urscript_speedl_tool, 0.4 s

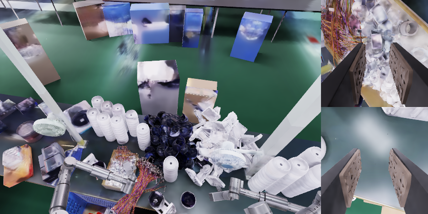R 360 1286 314, -3 97 25, 99 0 13, 29. L -274 1284 502, -29 82 50, 41 58 -71, 24. Camera 1433, -1 75 66, 100 2 0

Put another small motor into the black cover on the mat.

speedl(in_tool([0.000, 0.000, 0.000, 0.00, 0.00, 0.00]), a=5) # right
rq_move(160) # right
speedl(in_tool([0.000, 0.000, 0.085, 0.07, -0.01, -0.07]), a=5) # left
rq_move(179) # left
